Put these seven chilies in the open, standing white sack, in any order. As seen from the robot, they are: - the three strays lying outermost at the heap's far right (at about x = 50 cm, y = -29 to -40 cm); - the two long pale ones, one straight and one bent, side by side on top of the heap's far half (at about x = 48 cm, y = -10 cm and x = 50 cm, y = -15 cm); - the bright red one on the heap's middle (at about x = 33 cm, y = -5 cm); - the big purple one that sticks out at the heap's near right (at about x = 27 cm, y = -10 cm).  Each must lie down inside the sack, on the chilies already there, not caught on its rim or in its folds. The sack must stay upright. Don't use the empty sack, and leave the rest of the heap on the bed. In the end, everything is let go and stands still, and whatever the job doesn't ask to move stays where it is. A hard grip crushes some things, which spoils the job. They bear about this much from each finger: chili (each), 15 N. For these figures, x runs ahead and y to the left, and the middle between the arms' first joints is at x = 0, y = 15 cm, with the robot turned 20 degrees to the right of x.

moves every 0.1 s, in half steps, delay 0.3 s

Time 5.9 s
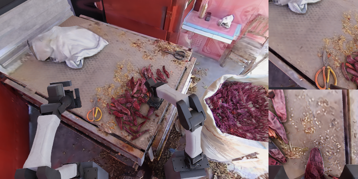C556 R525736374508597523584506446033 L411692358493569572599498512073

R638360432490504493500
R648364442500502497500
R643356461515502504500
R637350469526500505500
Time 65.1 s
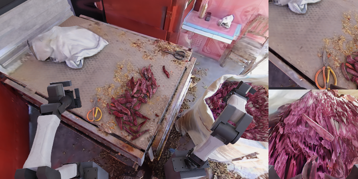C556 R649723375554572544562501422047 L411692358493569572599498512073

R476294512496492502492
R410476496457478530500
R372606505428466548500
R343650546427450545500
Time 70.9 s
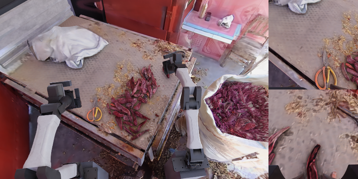C556 R557738456473566570592498538038 L411692358493569572599498512073

R497508500499502502495
R500502503500500500495
R502502501500500500495
R502498501500500500495
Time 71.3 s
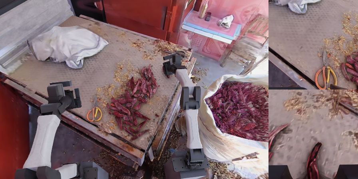C556 R556742456472566570593499538027 L411692358493569572599498512073

R499498502500500500495
R500498500500500500495
R502498501500500500495
R502498501500500500508
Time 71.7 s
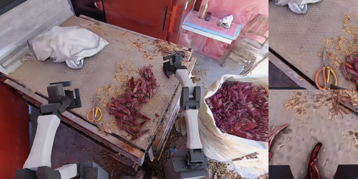C556 R556743456472566570593499538024 L411692358493569572599498512073

hold
hold
hold
hold
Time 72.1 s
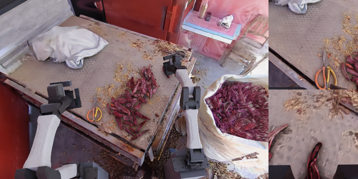C556 R556743457472566570593499538023 L411692358493569572599498512073

R500474503504500501500
R499450504508500499500
R499408504513500500500
R500366503517500501500
R507316480513502500500
R511270456510502500500
R530238442512508501500
R547232433514514501500
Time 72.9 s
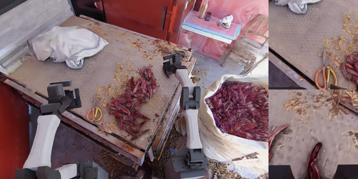C556 R556741456472567569593500538023 L411692358493569572599498512073

R578258429516522502500
R603296428514530501500
R630338426512538501500
R643368423507542500500
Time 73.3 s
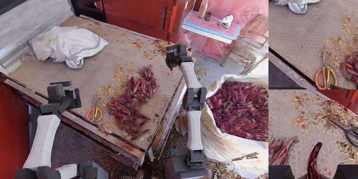C556 R557715452472564572593499537023 L411692358493569572599498512073

R655398420504548501500
R662412420503550500500
R668430420501550498500
R671438419501552498500
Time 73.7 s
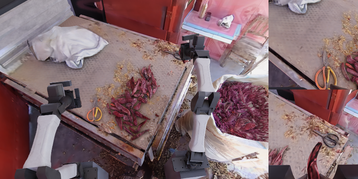C556 R577685444484555582598498520023 L411692358493569572599498512073

R673454413498552499500
R671464409498552499500
R664468402497550500500
R659468398497550500500
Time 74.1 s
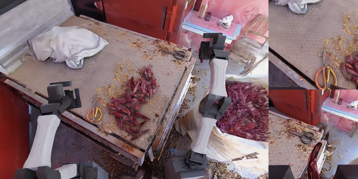C556 R604677436504553585600499496023 L411692358493569572599498512073

R653466390498550499500
R647460384500550497500
R641456376500550497500
R635456367500550497500
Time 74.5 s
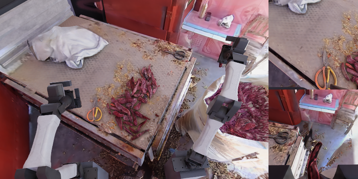C556 R632678425523555580596501472023 L411692358493569572599498512073

R629456359500550497500
R622452354501550496500
R623434357509550489500
R626420360515550484500
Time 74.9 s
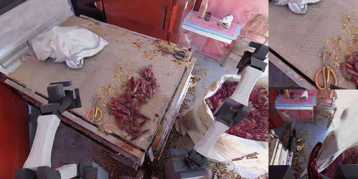C556 R658678409541557571586501449023 L411692358493569572599498512073

R636414372524550473500
R651414386531550463500
R641458409529542462500
R626498431525536464500
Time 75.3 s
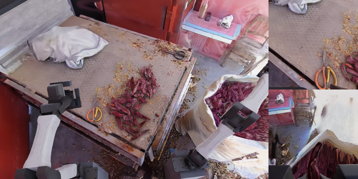C556 R680676389558556560571501430023 L411692358493569572599498512073

R586554457518526473500
R555582477515518477500
R505624476505510491500
R470648467495508504500
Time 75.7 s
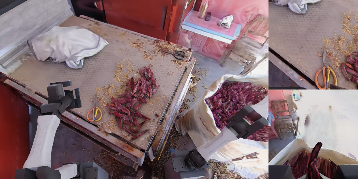C556 R702682374574545550555502417023 L411692358493569572599498512073

R455622460491506508500
R456588461491506508500
R475548470495506504500
R486536479495506504500
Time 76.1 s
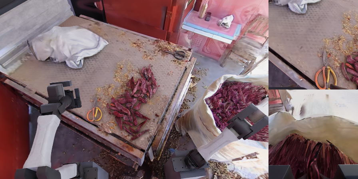C556 R700717370570555544552502415023 L411692358493569572599498512073

R491534483495506504500
R488544483492506507500
R489544481492506507500
R489534481492506504500
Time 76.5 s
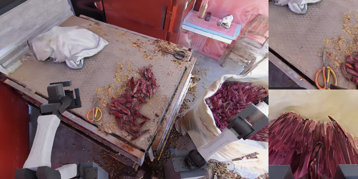C556 R695730366566563541552502415023 L411692358493569572599498512073

R491520483493506502514
R493510482494506501512
R493510482494506501506
R493510482494506501500
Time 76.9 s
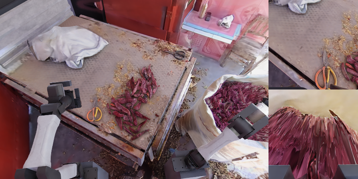C556 R694734366564565540552502415026 L411692358493569572599498512073

R494508485496504499500
R497502490
R501492496
R506484502
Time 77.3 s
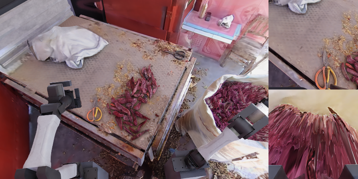C556 R693736364564567538551501414034 L411692358493569572599498512073

R505482504
R505484504
R503484502
R503486502
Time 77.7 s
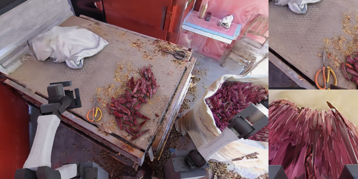C556 R693737363564568536550500413034 L411692358493569572599498512073

R500486503
R500486503
R500488500
R500490500
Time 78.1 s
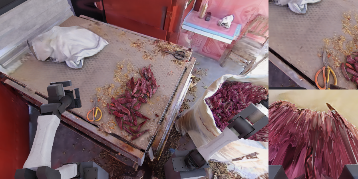C556 R693737363565567537550500413034 L411692358493569572599498512073

R499494502
hold
R499504502
R500504500
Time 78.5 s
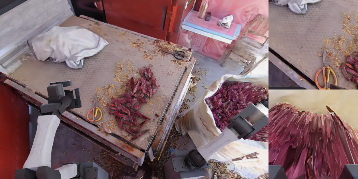C556 R693735363565566537550500413034 L411692358493569572599498512073

R499504502
R499504502
R499504502
R499504502
R499504502
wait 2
R502480501502500497500
R503454502505500494500
R505404509509500489500
R508356516512498484500
R518262536517496478500
R526186555521496473500
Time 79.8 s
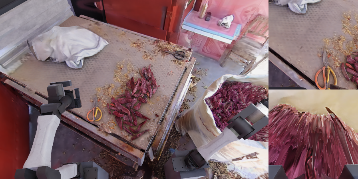C556 R693734363566565538550500413034 L411692358493569572599498512073

R483214548513494487500
R428288525501492506500
R363416508482490534500
R337506506470490552500
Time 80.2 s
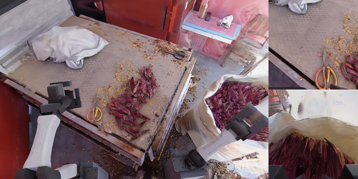C556 R700698370574551544551501414034 L411692358493569572599498512073

R321550519464490556500
R314548528467490550500
R317534541475490536500
R325518547482490527500
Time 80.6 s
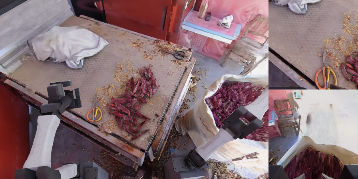C556 R684671377569551550557503418034 L411692358493569572599498512073

R331508546488492519500
R334502542490492513500
R336502533493494510500
R337508528491494508500
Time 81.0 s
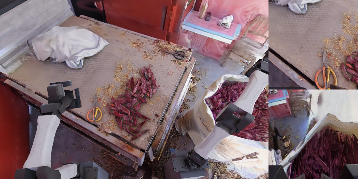C556 R656675389553568551566504425034 L411692358493569572599498512073

R338512517491494508500
R339512510492494507500
R337512498491494505500
R338510491492492504500
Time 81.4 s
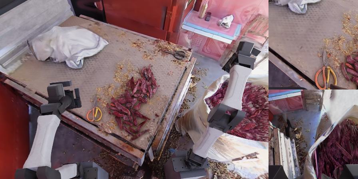C556 R627675399545570555574506433034 L411692358493569572599498512073

R340510495496492502500
R341514496496492502500
R344516509500492500500
R346520520503490500500
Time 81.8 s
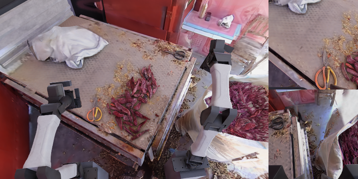C556 R598676403536572558581506442034 L411692358493569572599498512073

R350534534503492500500
R352548548503492500500
R356568563503492500500
R354576569503492500500
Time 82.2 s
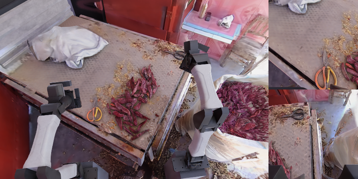C556 R569676404528571564587508452034 L411692358493569572599498512073

R354580565504492501500
R352578561507492500500
R353588546507492500500
R350596538507492500500
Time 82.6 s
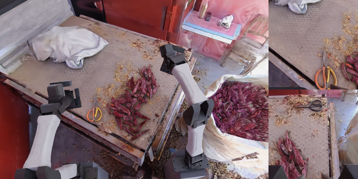C556 R543686410522572565592507461034 L411692358493569572599498512073

R364598532506494502500
R380598531506494502500
R406600526502496501500
R425604523500498500500
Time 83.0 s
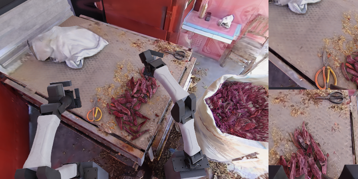C556 R519700415516572567595507470034 L411692358493569572599498512073

R448596518497500498500
R464588510495500496500
R480558510
R487532510
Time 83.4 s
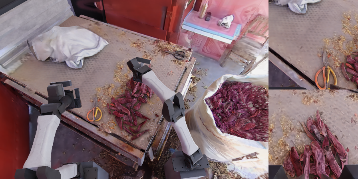C556 R504716416513574566597506475034 L411692358493569572599498512073

R491518511
R493518510
R494520508
R494520508
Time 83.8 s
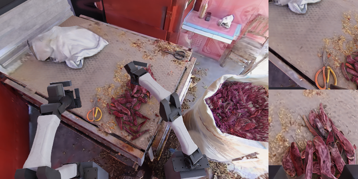C556 R501723416513575565597504476034 L411692358493569572599498512073

R495520506
R496518505
R496508502
hold
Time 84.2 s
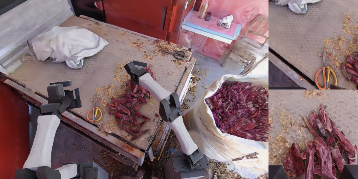C556 R501723416513575565597505475034 L411692358493569572599498512073

R499492502
R500494500
hold
hold
